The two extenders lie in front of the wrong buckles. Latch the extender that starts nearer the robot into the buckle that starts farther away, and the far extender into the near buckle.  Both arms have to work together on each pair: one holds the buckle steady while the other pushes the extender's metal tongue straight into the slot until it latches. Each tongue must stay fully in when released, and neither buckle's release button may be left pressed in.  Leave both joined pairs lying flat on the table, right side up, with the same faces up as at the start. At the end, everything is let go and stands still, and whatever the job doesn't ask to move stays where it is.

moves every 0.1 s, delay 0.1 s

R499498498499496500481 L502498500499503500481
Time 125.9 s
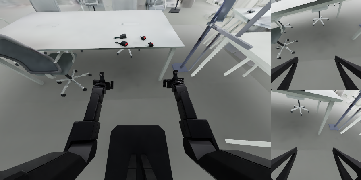C560 R578630350508553584599485500099e585606232 L440632348491553584599516501099e434606230

R498495496499492499481 L506497500499506500481
R500490490499486499489 L509491501499511501490
R501487485498480498500 L512486501498515501500
R501486480498476496500 L515482502498518502500
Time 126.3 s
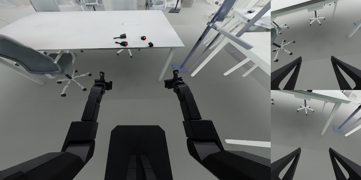C560 R575628348494555583598487516079e591604232 L442631347500556583598515490079e431605231

R499484480497474496500 L517478504499520502500
R497485479497473496500 L518476506499521501500
R497485480497473496500 L516477506499520502500
R497485481497473496500 L516480505498520502500
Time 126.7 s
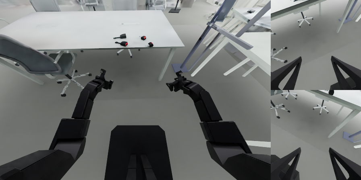C560 R573624339466560572585486551079e608596230 L448625347521560577592514464080e421601234

R498484483498474496500 L518481503497521502500
R499481486498474497500 L516483503497520502500
R500485485496474497500 L514486504497519502500
R501488485496474496500 L513489503496519502500
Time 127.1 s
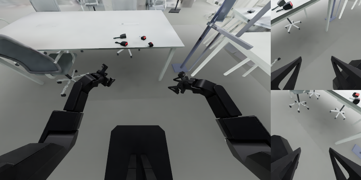C560 R570617330442564551557486581079e622585235 L456617348542562566578512439080e413595243

R501487486496475497500 L513489502496520502500
R501487485496475497500 L512489503496519502500
R501487485496475497500 L512489503495518502500
R501486485496475498500 L513490503495519502500
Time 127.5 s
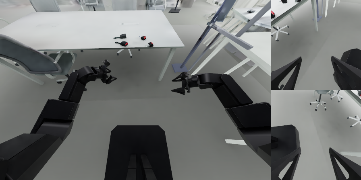C560 R568612322430568522521490597079e628575245 L463611347558566548558509419080e408588254

R501486486496474497500 L512490503496519502500
R501486486496475497500e505471534 L510490503495519502500
R500486486496475498500e513449537 L510491502495519502500
R504489485497476495500 L509492504496517502500
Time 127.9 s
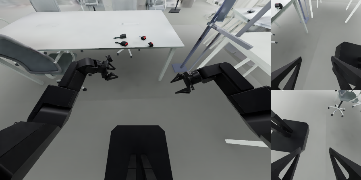C560 R565607315427567491483495598079e630565258 L469605347569568526532505405080e407579267

R506486482498476494500 L509492503496515502500
R499489485499481496500 L507496502496511502500
R496492486499487498500 L506499502497508502500
R500497493500494499500 L505502500497504501500
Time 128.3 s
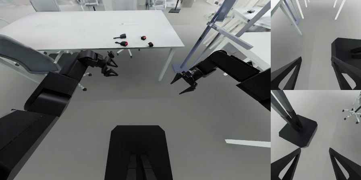C560 R565603310435570470457499590079e633548270 L472601347571570511513502401080e408571277

R501498496e502489503 L504503500
R503498499e502490502 L503502500
R504497499 L502502500
R504498500 L502501500
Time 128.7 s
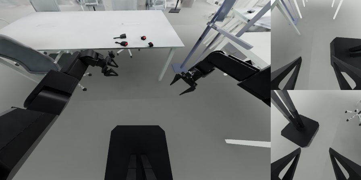C560 R565603309436570467454500589079e633546271 L472601347571570508511500401080e408570279

R503498500 L503501500
R503498500 L503500501
L502500501
hold
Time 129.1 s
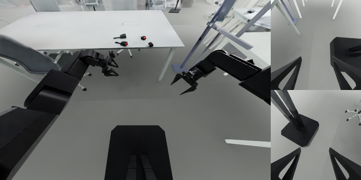C560 R566602309437570467454500589079e633545271 L473601347571570508511500401080e408569279

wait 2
B505500500
B510501500
B515501500
B518501500
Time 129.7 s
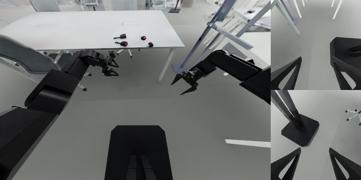C560 R566602308437570467454500589079e633545271 L473601347571570508511500401080e408569279

B520502500
B520502500
B520502500
B520503500
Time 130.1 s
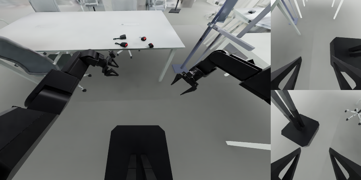C560 R566602308437570467454500589079e633545271 L473601347571570508511500401080e408569279

B520503500
B520503500
B520503500
B520502500
